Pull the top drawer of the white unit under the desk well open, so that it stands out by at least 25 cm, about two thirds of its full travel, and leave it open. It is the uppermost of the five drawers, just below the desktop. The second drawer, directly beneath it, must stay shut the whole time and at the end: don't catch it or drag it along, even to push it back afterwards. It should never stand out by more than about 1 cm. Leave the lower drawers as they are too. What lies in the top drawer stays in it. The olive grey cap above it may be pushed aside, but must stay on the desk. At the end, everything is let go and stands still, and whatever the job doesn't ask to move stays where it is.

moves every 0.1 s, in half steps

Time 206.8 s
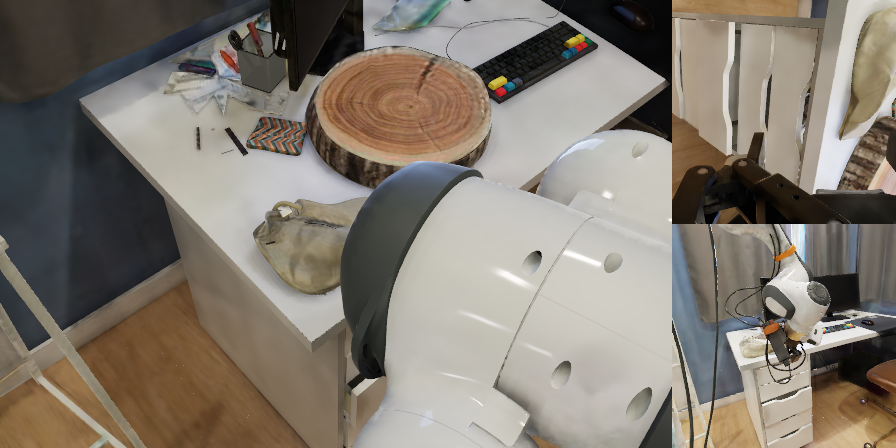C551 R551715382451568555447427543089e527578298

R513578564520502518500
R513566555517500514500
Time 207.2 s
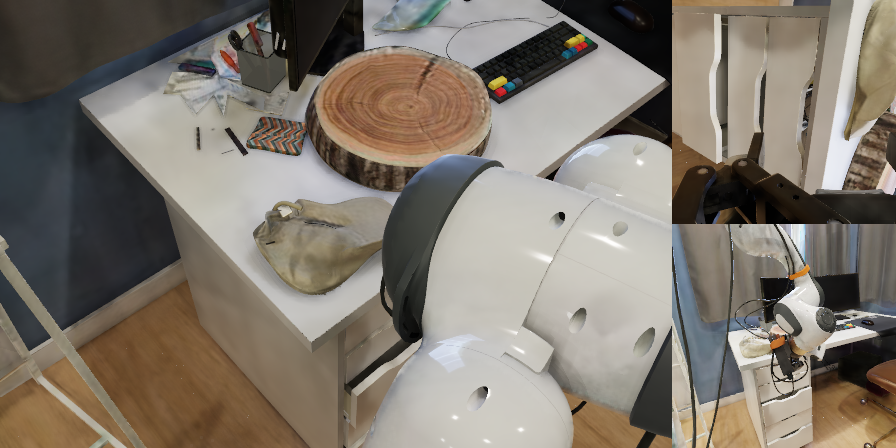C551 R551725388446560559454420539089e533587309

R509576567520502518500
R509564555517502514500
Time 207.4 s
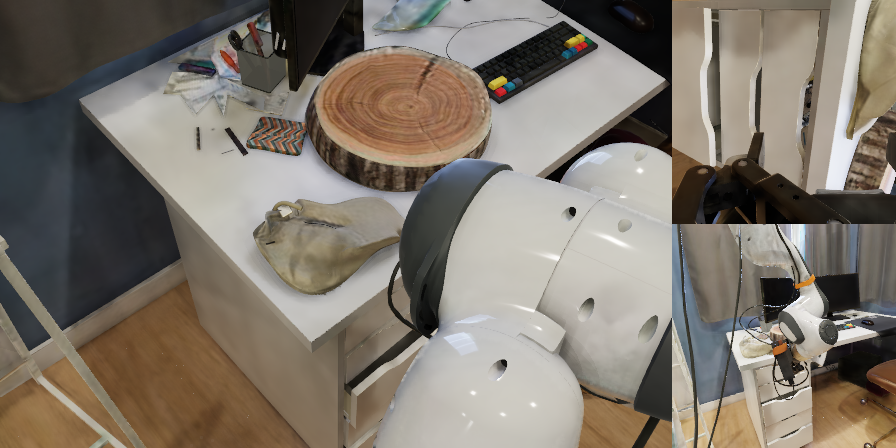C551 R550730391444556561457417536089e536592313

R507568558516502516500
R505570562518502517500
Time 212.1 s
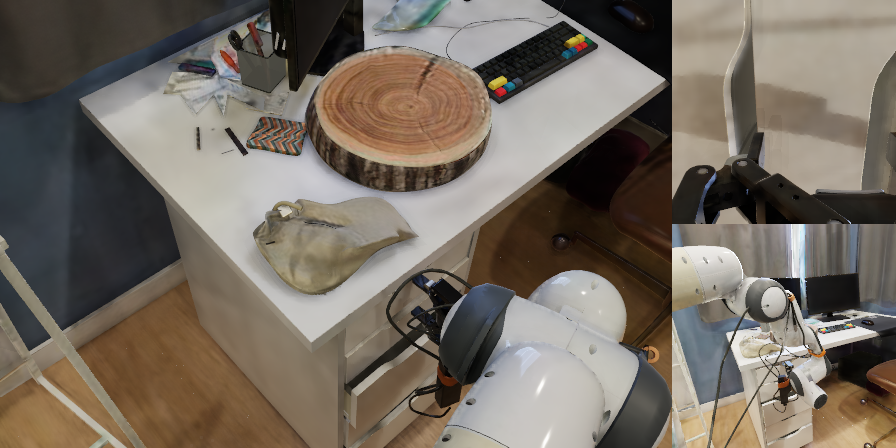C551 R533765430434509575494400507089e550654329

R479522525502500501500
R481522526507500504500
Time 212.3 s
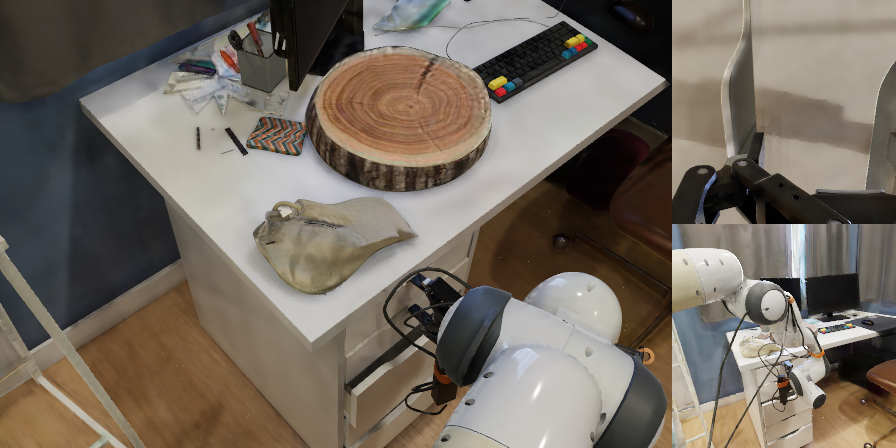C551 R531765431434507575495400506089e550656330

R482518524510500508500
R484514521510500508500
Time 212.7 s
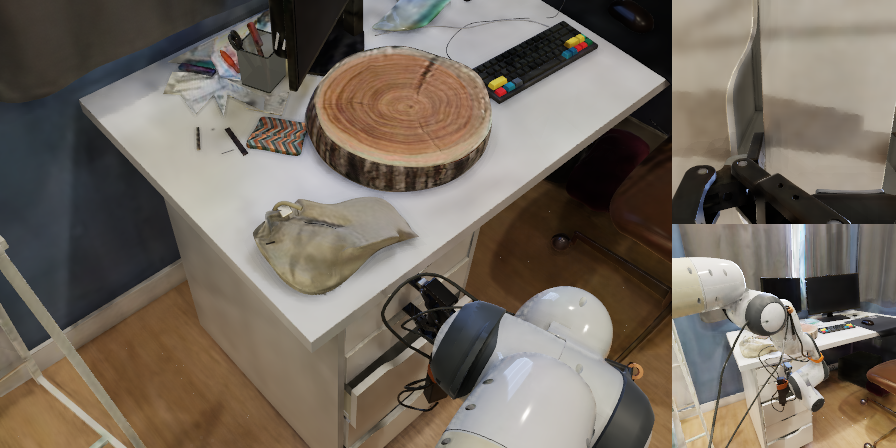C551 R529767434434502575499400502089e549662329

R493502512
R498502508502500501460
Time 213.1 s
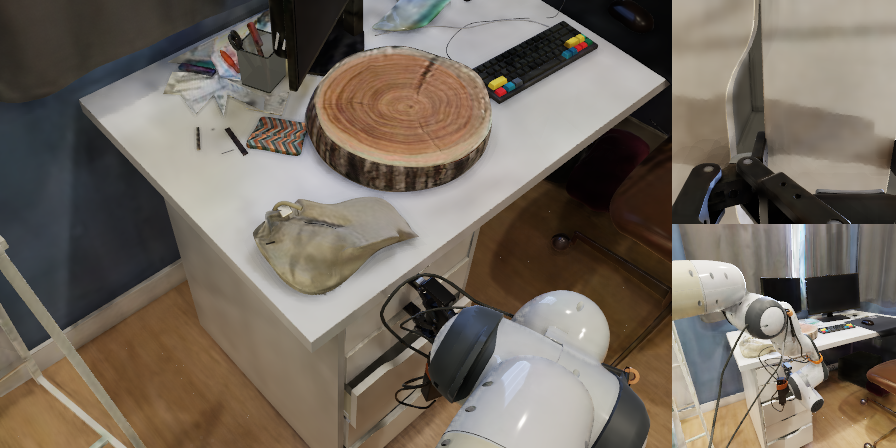C551 R529767434434501575499400500084e549664329

R498500504502500501460
R498500504502500501460
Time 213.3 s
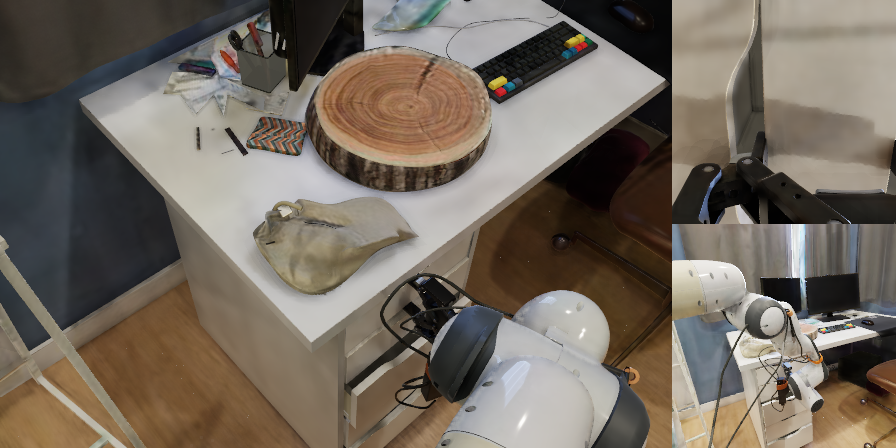C551 R529767434434501575499400500084e549664329

R498500504502500501460
R498500504
R498500504
R498500504
R498500504
R507500495
R515500485
R534500464
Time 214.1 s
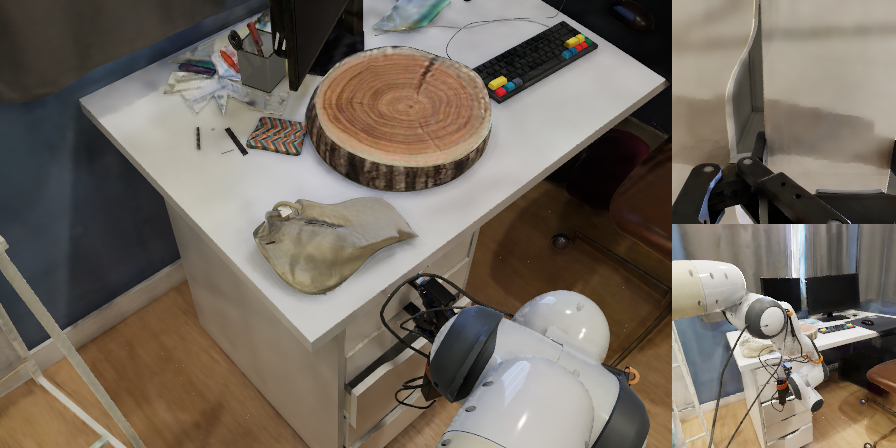C551 R529767434434501575499400500084e549664329

R553500440
R552500442
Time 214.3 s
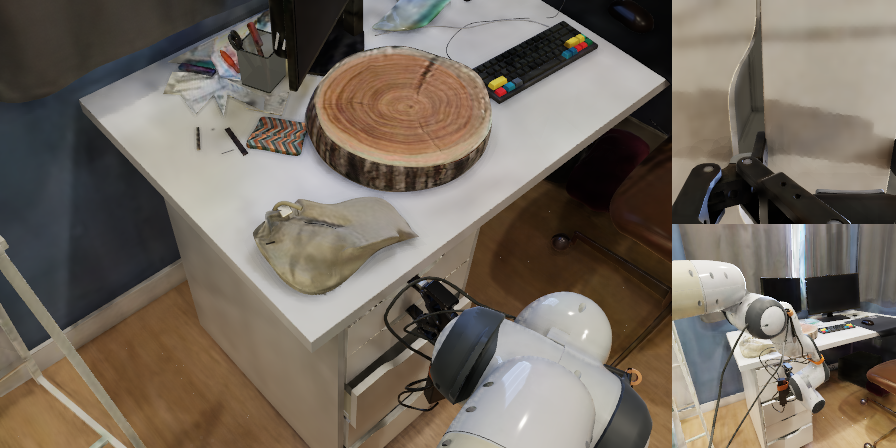C551 R531767432433500574500400500084e550664328

R565500428
R573502421
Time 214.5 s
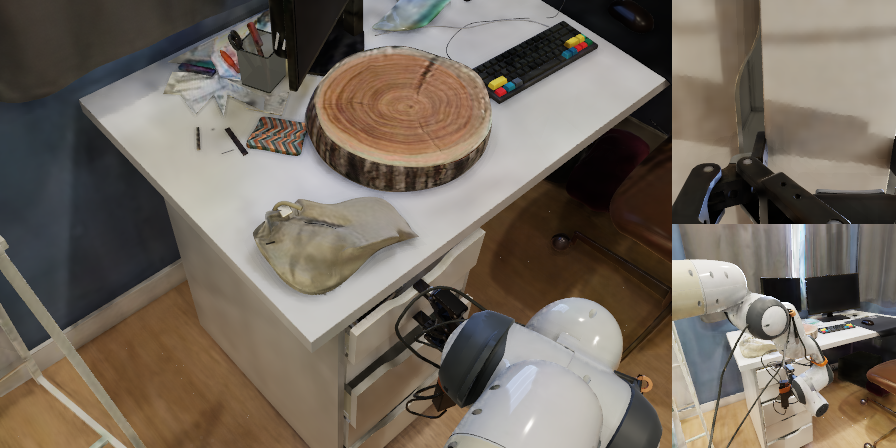C551 R534767429433499574501400499084e552664327

R580502414
R583502407
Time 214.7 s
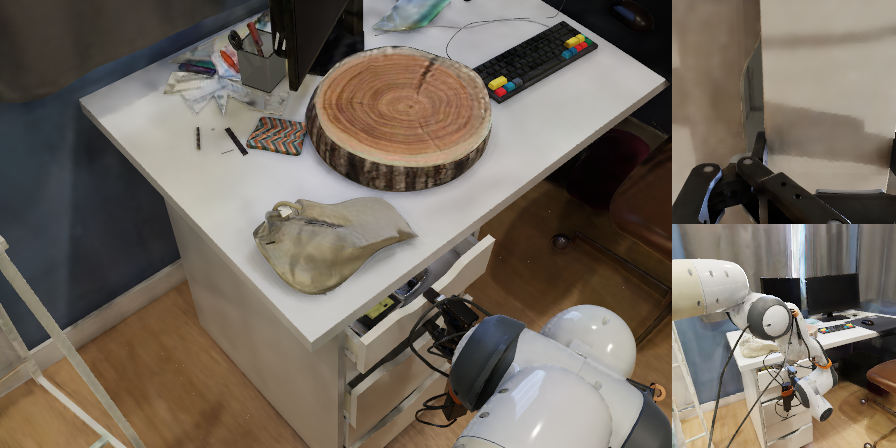C551 R538767424432498573501400499084e554663325

R587502404497506496490
R588502402497506496490
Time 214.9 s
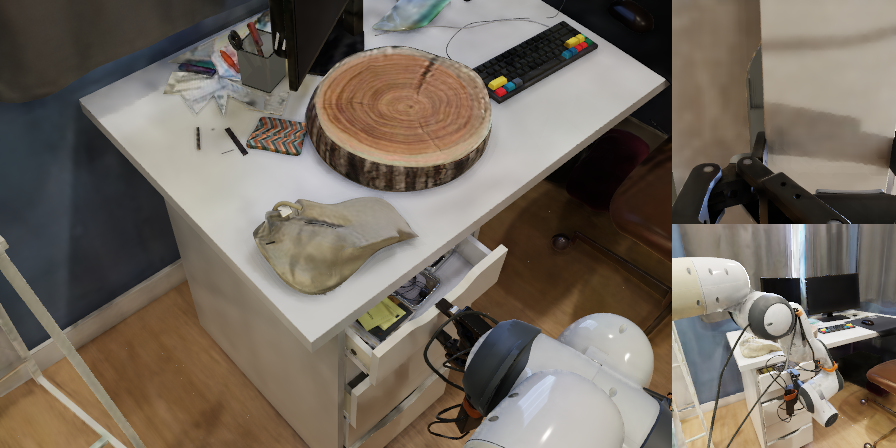C551 R543767418432498573501400499084e557663323

R571502420497506496490
R570502422497506496490
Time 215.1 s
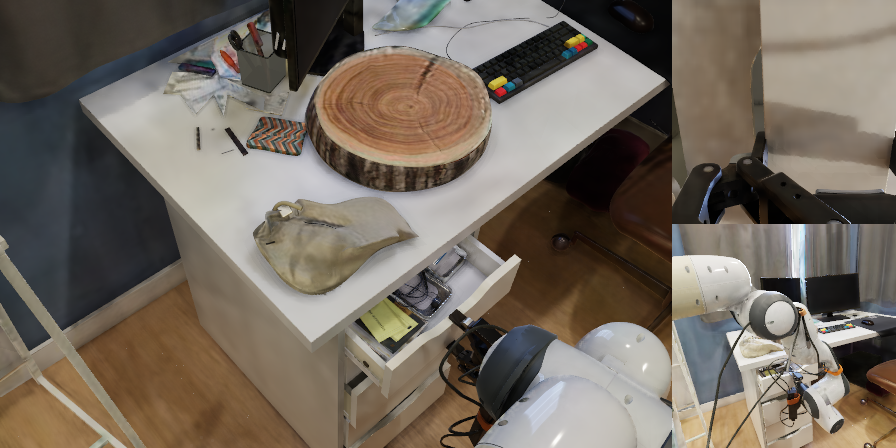C551 R548767413432498574501400499084e560662321

R570502422497506496490
R575502418497504496490
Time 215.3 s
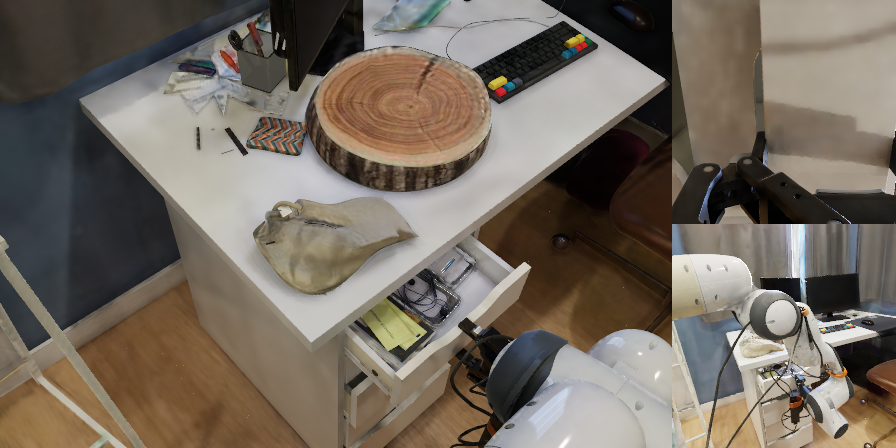C551 R551767409433498574502400499084e562662319

R565502428497504496490
R569502424497504496490
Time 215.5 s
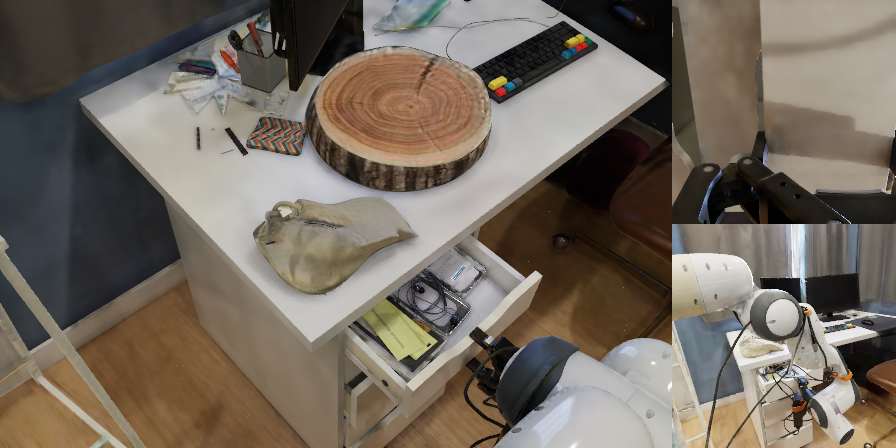C551 R555767404433498574502400499084e564662317

R573502421497504496490
R577502414497504496490
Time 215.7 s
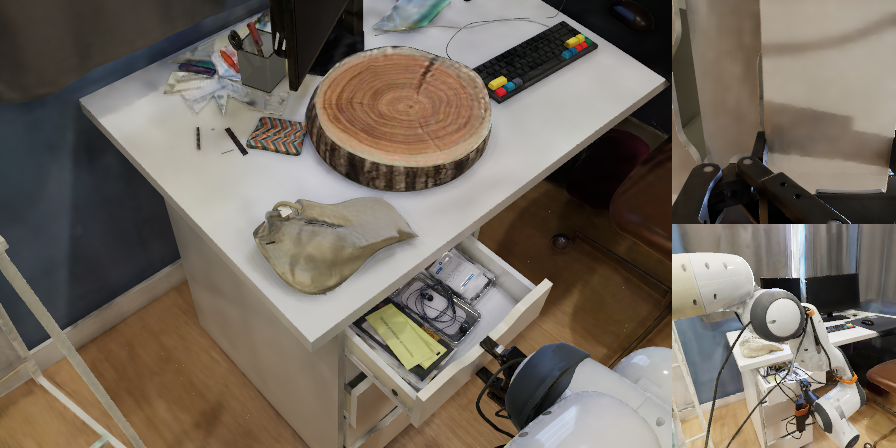C551 R559767400433498574502400499084e566662315

R564502430497504496490
R567502427497504496490
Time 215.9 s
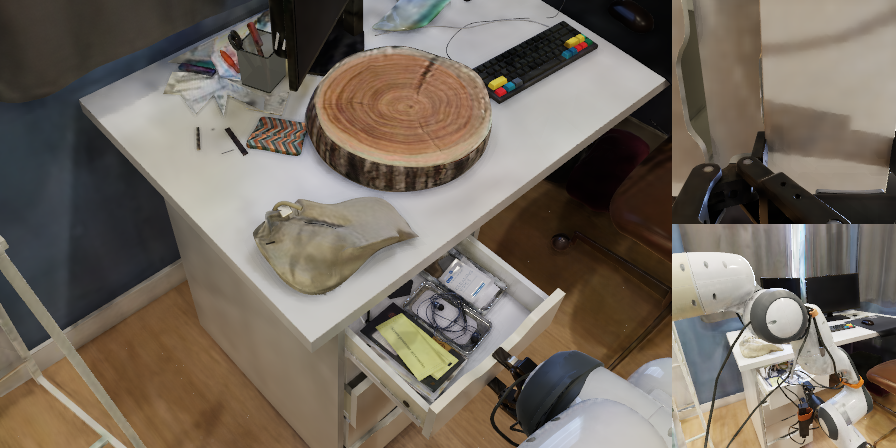C551 R563767395433498574502400499084e568662313

R568502426497504496490
R563502432
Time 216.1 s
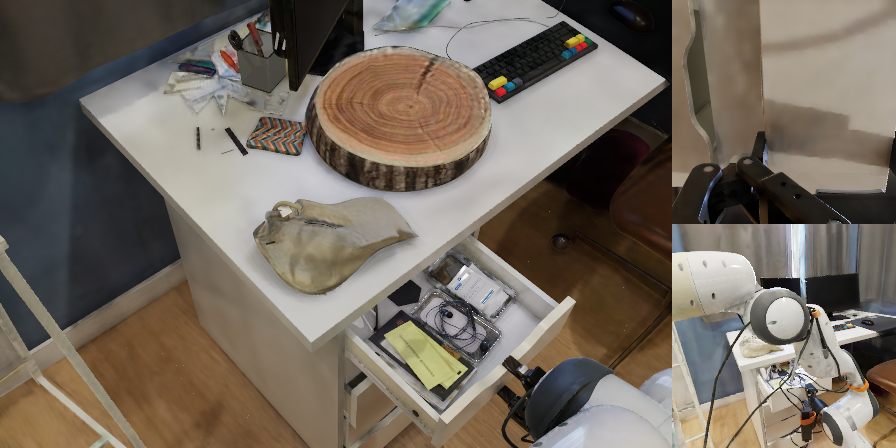C551 R567767391434498575502400499084e569662311

R564502430
R564500430
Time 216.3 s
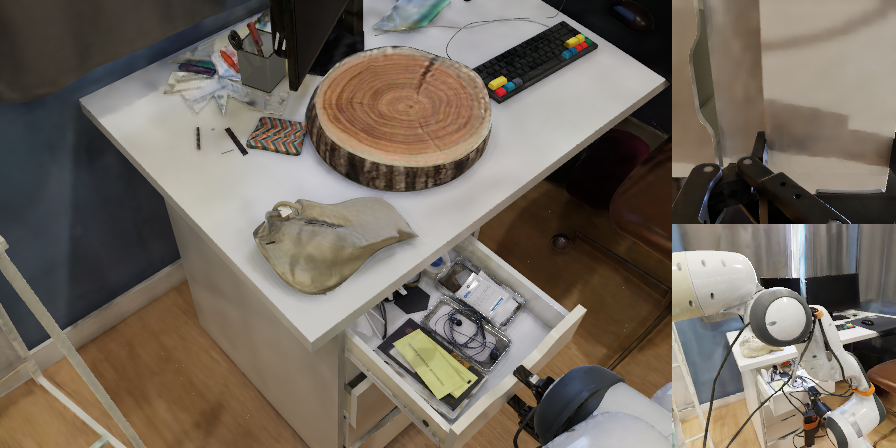C551 R571767387434498575502400499084e571662308

R556500440
R547500448
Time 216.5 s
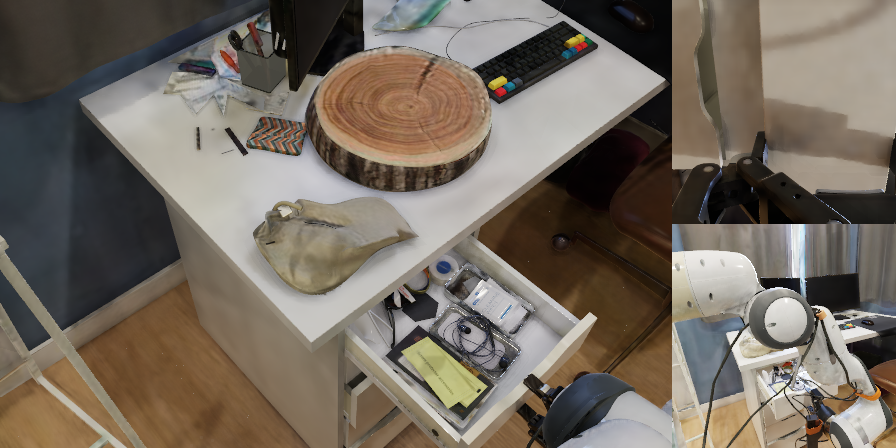C551 R574767383435498576501400499084e572662306

R535500462
R526500473
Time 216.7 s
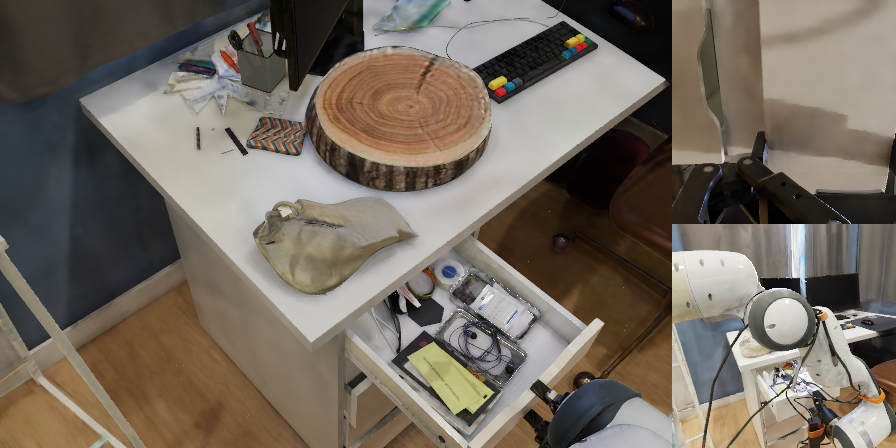C551 R576768381435498576501400499084e573663305

R518500480497496496514
R515500485497496496505
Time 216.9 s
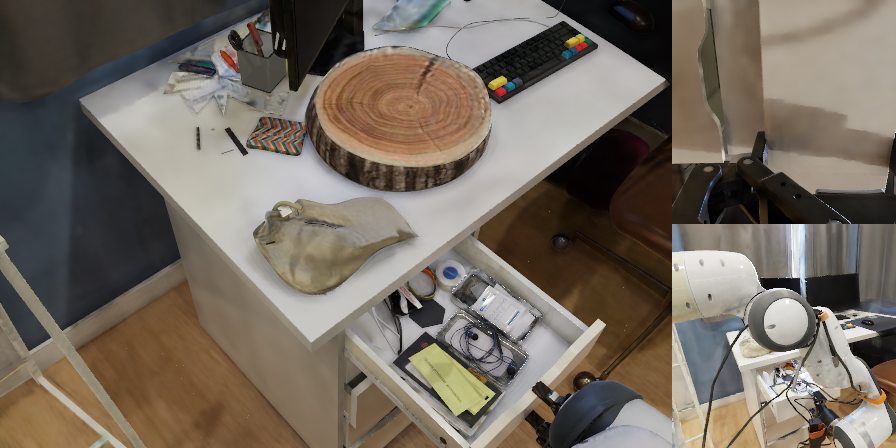C551 R576768381435498576501400499086e573663305

R515500485497496496505
R512500486
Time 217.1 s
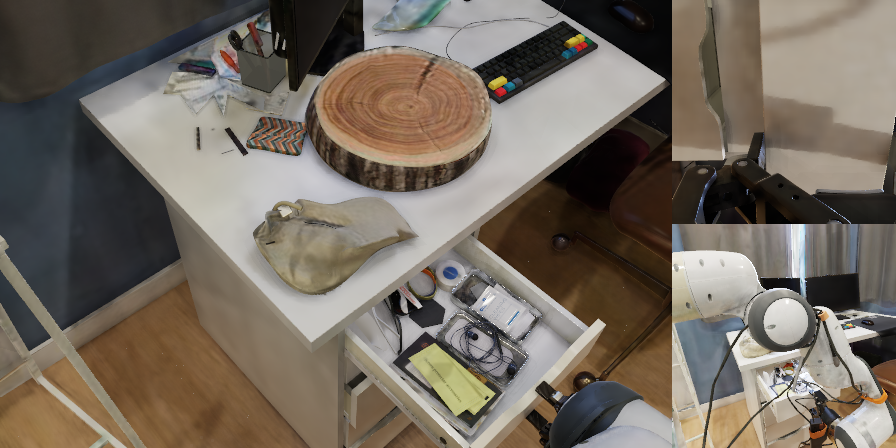C551 R577767380435499576501400499089e573663305

R506502485
R502502488
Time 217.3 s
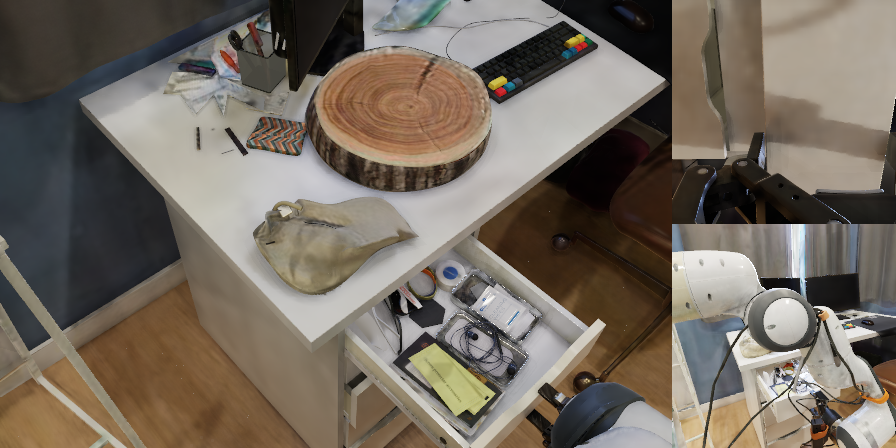C551 R578768379434500576500400500089e573663304

R500500491
R497498496
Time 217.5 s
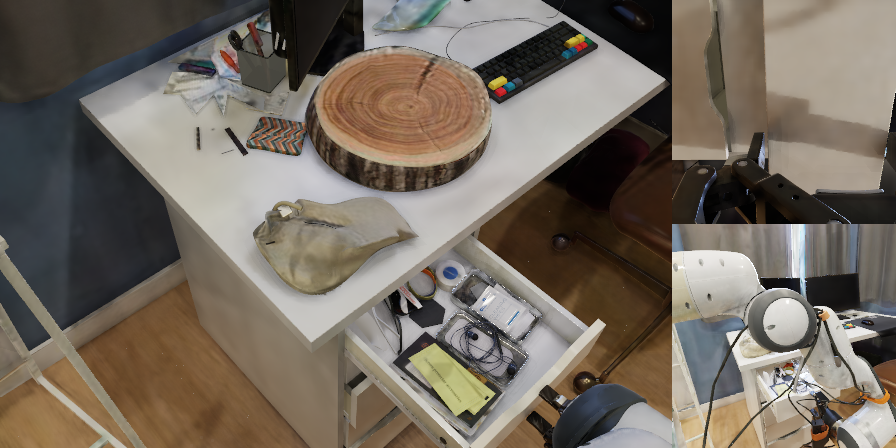C551 R578768379434500575500400500089e574663304

hold
hold
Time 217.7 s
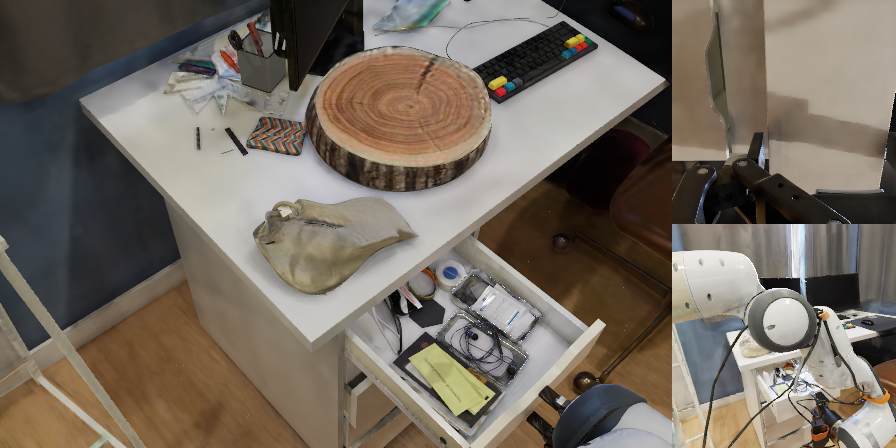C551 R578768378434500575500400500089e574663304

R509498489
R520498477
R530498466
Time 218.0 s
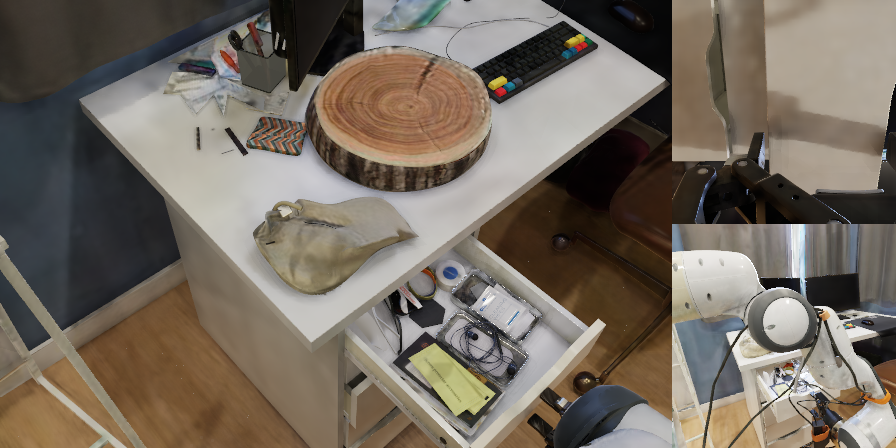C551 R579768377433501575500400500089e574663303

R537498461
R535498465
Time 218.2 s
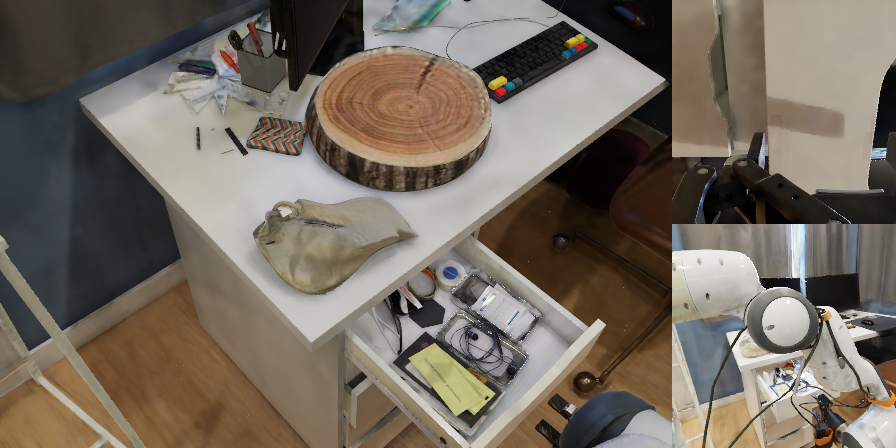C551 R582767374434501575500400501089e575663302

R525500475
R517500482
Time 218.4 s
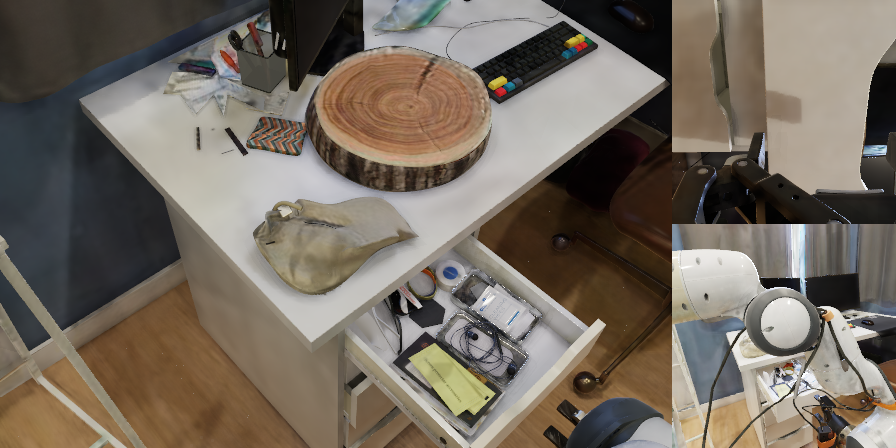C551 R584767372434501575500400501089e576663300

R511498488
R510496490
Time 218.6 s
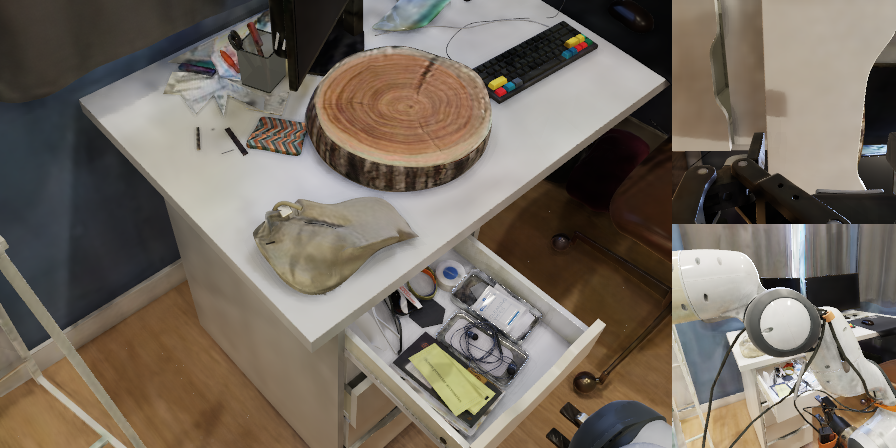C551 R585767371434501575500400501089e576663300

R511494488
R514492487
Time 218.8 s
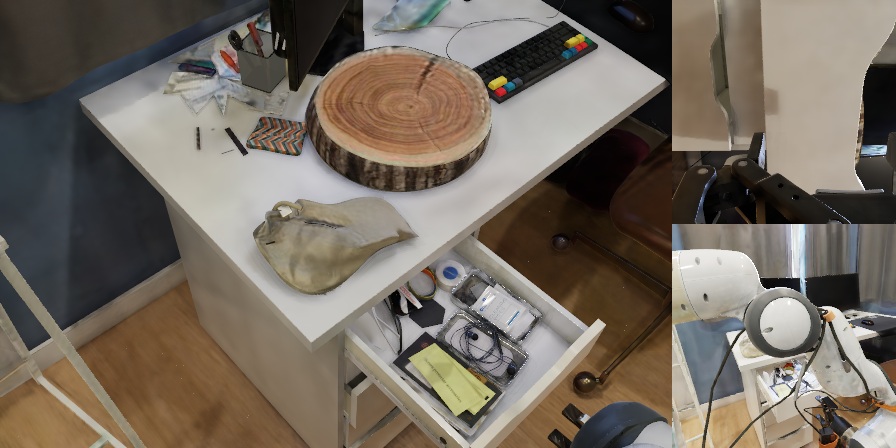C551 R585766370434500575500400500089e576663299

R515490485
R513492489
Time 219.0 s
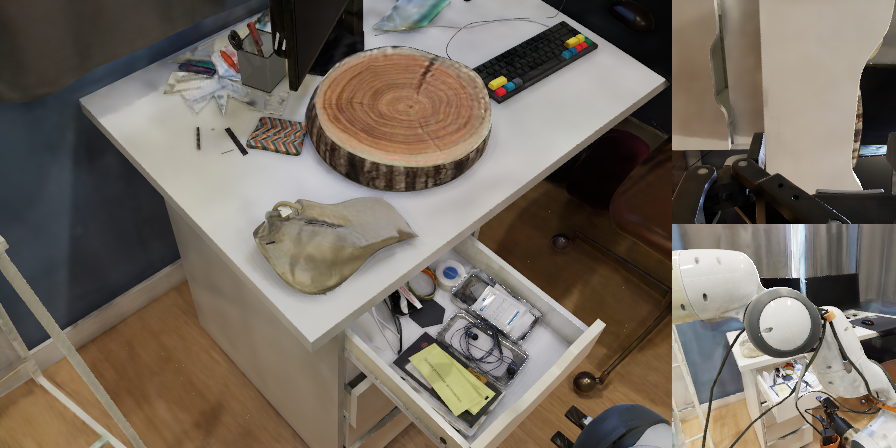C551 R586766369434500575500400500089e577663299

R508494493
R504494497e506494489
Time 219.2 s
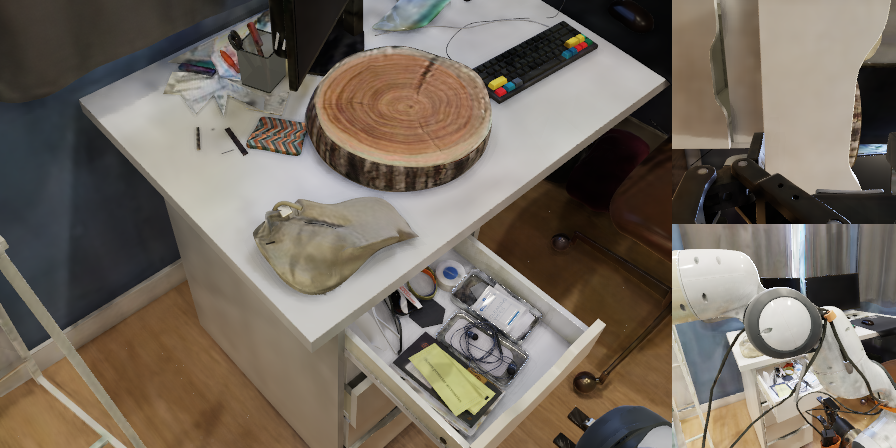C551 R587766368434500575500400500089e577663298

R502496501e505494491
R503494504
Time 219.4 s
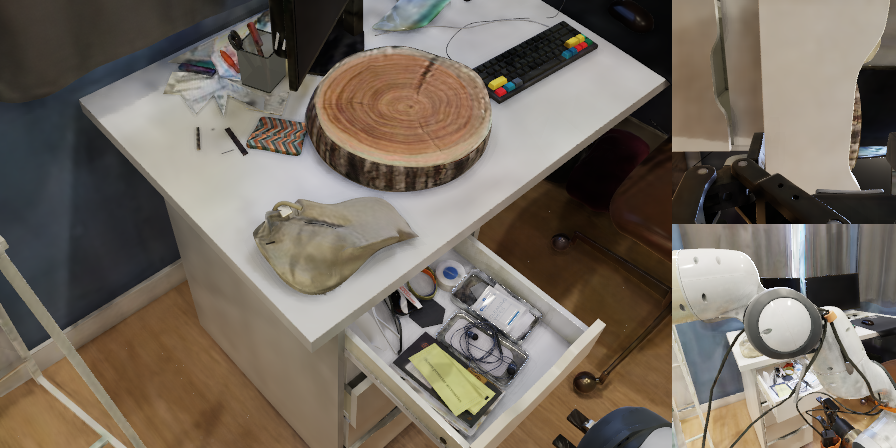C551 R586766368433500574500400500089e577663298

R506496506
R504496505
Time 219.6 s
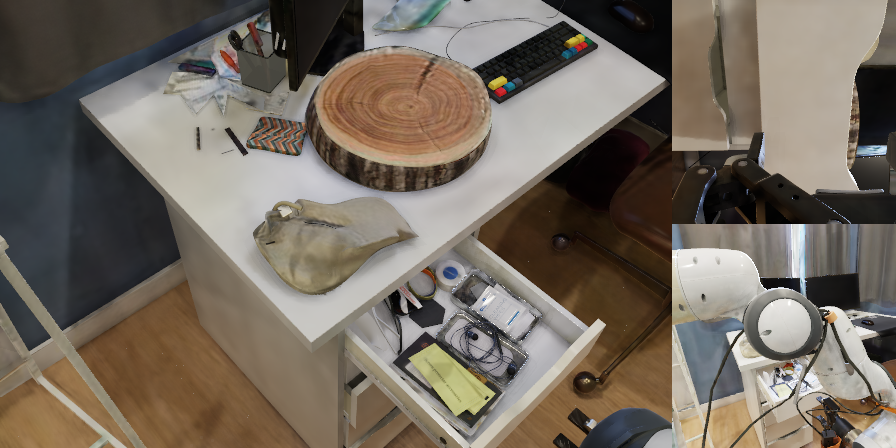C551 R587765368433500574500400500089e577663297

R503498504
R503500504
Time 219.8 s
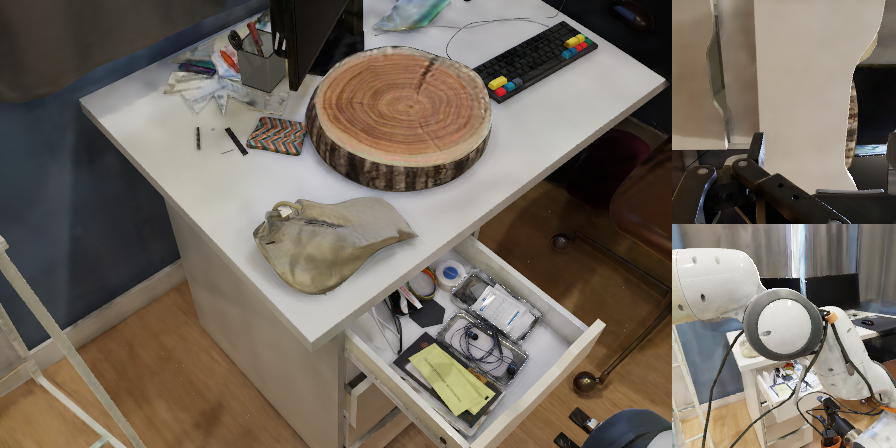C551 R587765368433499575500400499089e577663297

hold
hold
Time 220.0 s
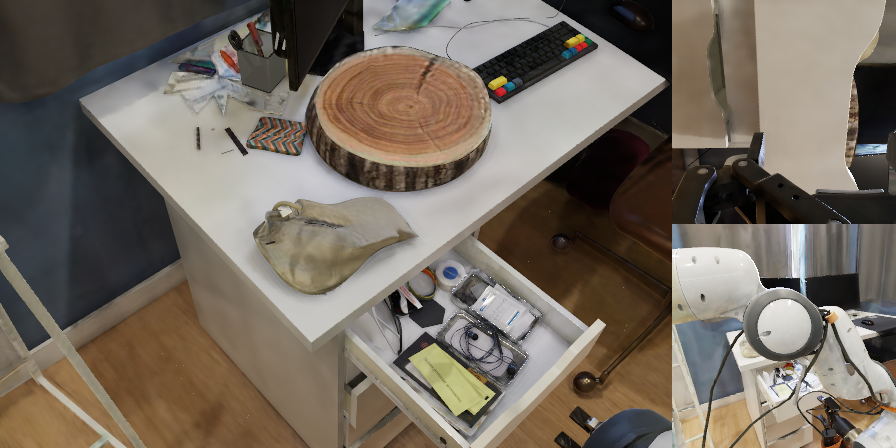C551 R587765368434500575500400500089e578663297

hold
hold
